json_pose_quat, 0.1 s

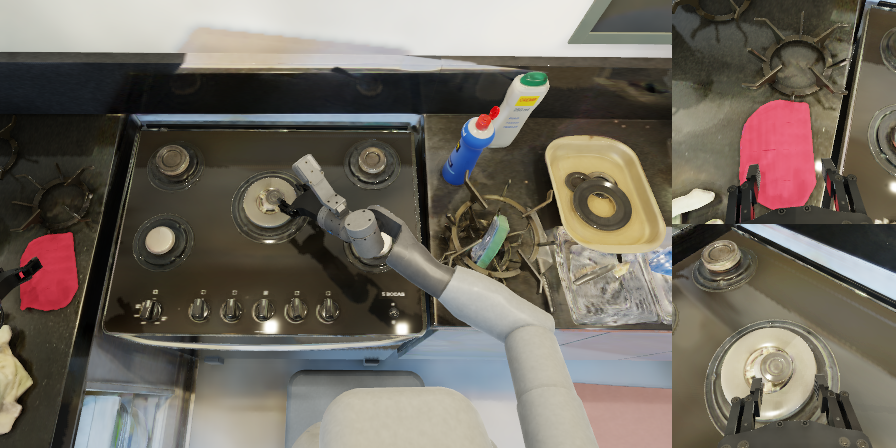R 558 176 59, 57 62 -53, 71 -71 -7, 50. L 355 693 144, 63 23 -74, 34 -94 0, 60. Camera 119 70 982, 37 0 -93, 1 -100 0
{"right": {"position": [0.558, 0.176, 0.059], "rotation": [0.213, -0.814, -0.319, -0.436], "gripper": 0.050}, "left": {"position": [0.355, 0.693, 0.144], "rotation": [0.065, -0.918, -0.162, -0.356], "gripper": 0.060}}

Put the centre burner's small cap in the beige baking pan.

{"right": {"position": [0.567, 0.210, 0.035], "rotation": [0.225, -0.812, -0.321, -0.432]}, "left": {"position": [0.356, 0.693, 0.144]}}
